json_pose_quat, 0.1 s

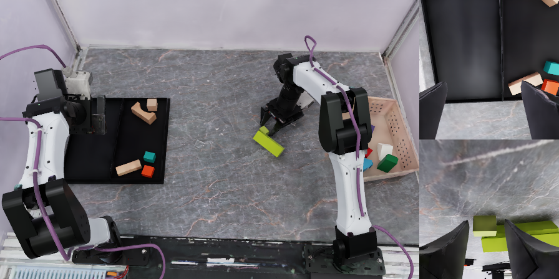R 399 -129 18, -12 13 -98, -79 -61 2, 42. L 301 384 160, 57 0 -82, 0 -100 0, 83. Camera -184 24 955, 50 3 -87, 4 -100 -1
{"right": {"position": [0.399, -0.129, 0.018], "rotation": [0.032, -0.894, 0.439, 0.084], "gripper": 0.042}, "left": {"position": [0.301, 0.384, 0.160], "rotation": [0.002, 0.955, 0.000, 0.296], "gripper": 0.083}}

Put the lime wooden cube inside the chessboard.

{"right": {"position": [0.400, -0.126, 0.014], "rotation": [0.033, -0.894, 0.439, 0.082]}, "left": {"gripper": 0.084}}
